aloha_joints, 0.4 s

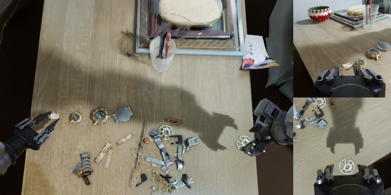R joints 14 49 -125 71 81 0 -16, 370 -349 51, 10 21 -97, 82 -57 -4, 64. L joints 31 -53 66 -43 -65 -36 11, 482 211 40, 66 -57 -49, -66 -75 -1, 34. Camera 151 -45 1163, 31 -2 -95, -7 -100 0
[0.548, -0.926, 1.152, -0.757, -1.130, -0.632, 0.190, 0.38, 0.239, 0.861, -2.188, 1.234, 1.413, 0.007, -0.271, 0.71]

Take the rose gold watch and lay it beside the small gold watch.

[0.602, -0.950, 1.073, -0.731, -1.128, -0.635, 0.161, 0.00, 0.210, 0.863, -2.203, 1.201, 1.355, 0.077, -0.260, 0.71]
